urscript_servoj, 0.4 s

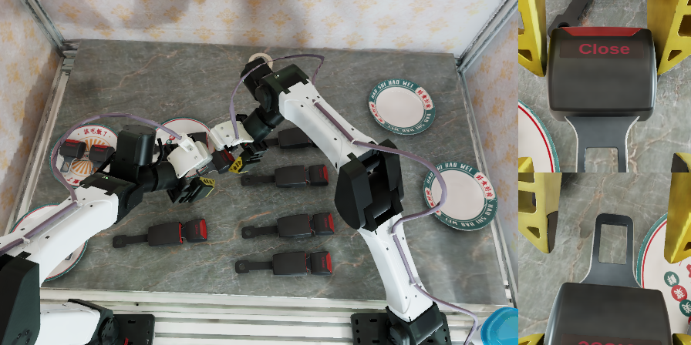R joints 32 143 131 -75 -46 -95, 356 61 105, -35 64 -68, 82 56 11, 53. L joints -14 86 43 -4 31 31, 327 114 102, 40 -66 -64, -86 -52 -1, 61. Camera 3 8 839, 40 -2 -92, -1 -100 2
servoj([0.5550, 2.4965, 2.2891, -1.3086, -0.8110, -1.6503]) # right
rq_move(111) # right
servoj([-0.2460, 1.5081, 0.7425, -0.0621, 0.5337, 0.5422]) # left
rq_move(90) # left

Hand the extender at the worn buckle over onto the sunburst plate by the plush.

rq_move(220) # right
servoj([-0.2464, 1.4915, 0.7286, -0.0616, 0.5353, 0.5536]) # left
rq_move(93) # left
